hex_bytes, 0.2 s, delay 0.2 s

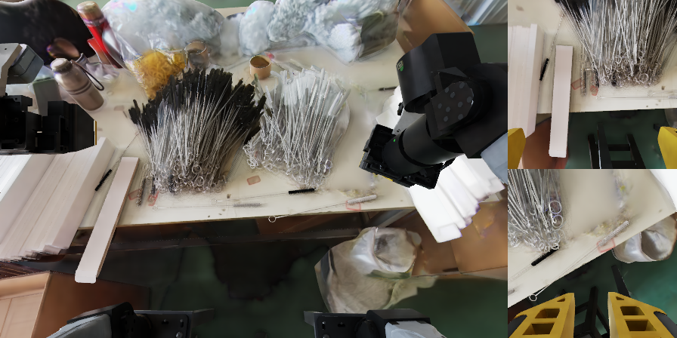R 215 363 208, 9 95 30, 89 6 -45, 20. L -300 250 206, -1 88 47, 100 0 2, 93. Camera 570, -3 87 50, 100 4 0

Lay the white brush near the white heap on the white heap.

7447CD94875F7E39A0CB7800800800800800800000
